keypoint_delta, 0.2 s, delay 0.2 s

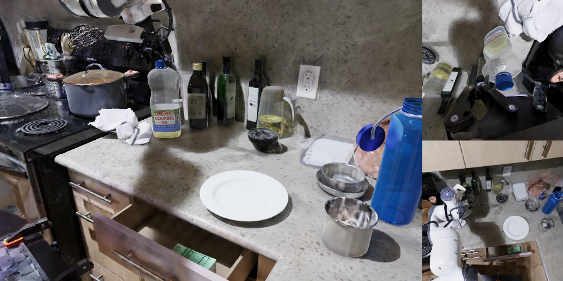R -178 194 1049, 23 89 39, -86 0 51, 75. Camera 624, 0 42 91, 100 0 0

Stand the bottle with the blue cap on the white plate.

R506504510500497505507499500
